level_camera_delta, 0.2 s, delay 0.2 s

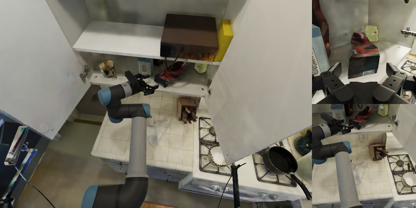R -17 646 568, 79 24 56, 57 0 -82, 85. Camera 1186, 0 84 54, 100 0 0

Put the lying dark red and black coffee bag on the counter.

R517515519499503500501
